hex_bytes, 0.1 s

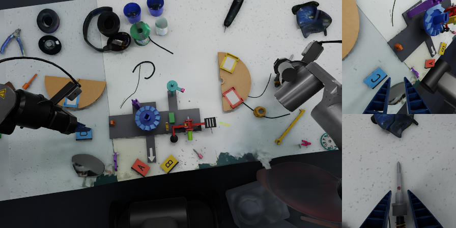R 416 807 296, 31 82 48, 85 0 -53, 31. L -277 757 84, 47 88 -10, 77 -46 -44, 25. Camera 859, 0 99 17, 100 0 0

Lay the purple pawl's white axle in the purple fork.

800800800800800800B337E08B98B97F873F70EC10
